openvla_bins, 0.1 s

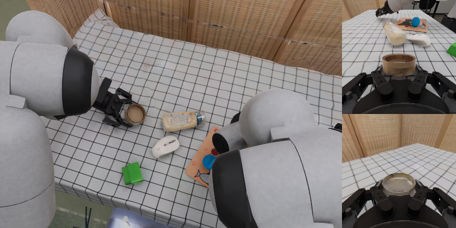R 383 5 928, 75 -25 61, 56 73 -39, 73. L -139 6 945, 82 44 36, -27 86 -44, 69. Camera 860, 0 -46 -89

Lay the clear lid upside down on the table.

128 130 131 128 128 128 98 128 128 128 128 128 128 89
